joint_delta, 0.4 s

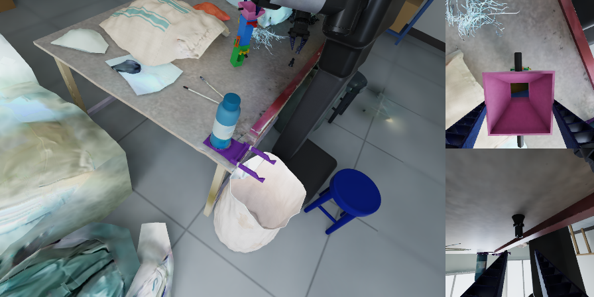R joints -37 -49 40 -66 -103 90 -29, 237 -194 85, -42 56 -72, -81 -59 2, 43. L joints -83 66 -52 -95 103 94 146, 385 163 343, -7 -24 -97, -95 30 -1, 92. Camera -246 1158 868, 29 -51 -81, -72 -67 17

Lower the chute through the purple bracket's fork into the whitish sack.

R500500500500500500500499 L537609531429543494476459
